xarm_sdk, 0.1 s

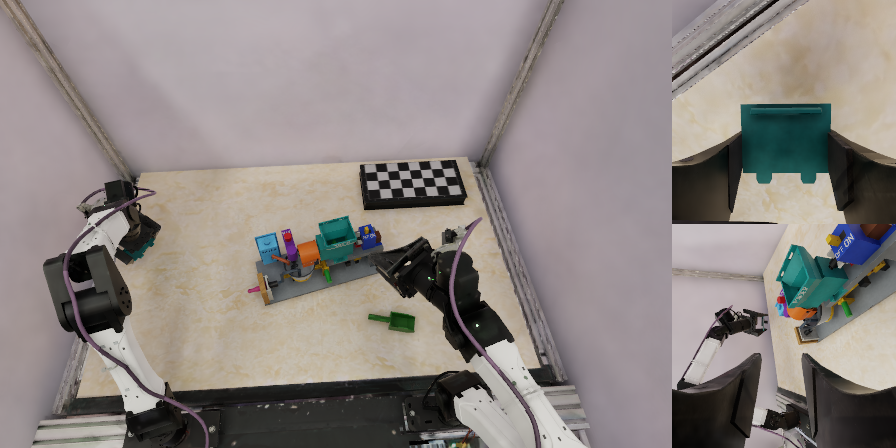R 258 -159 261, 82 46 -33, -14 -40 -91, 43. L 452 461 65, 29 42 -86, 85 -53 2, 77. Camera -131 -43 983, 56 -3 -83, -6 -100 0
right.set_servo_cartesian([258.0, -159.2, 261.2, -110.1, -15.3, -55.2])
right.set_gripper_position(409)
left.set_servo_cartesian([452.0, 460.7, 64.8, 178.6, -30.8, 58.5])
left.set_gripper_position(730)

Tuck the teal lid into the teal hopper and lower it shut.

right.set_servo_cartesian([271.8, -139.3, 291.6, -103.5, -1.6, -58.7])
right.set_gripper_position(405)
left.set_servo_cartesian([460.4, 435.6, 98.5, 171.9, -33.0, 46.6])
left.set_gripper_position(340)
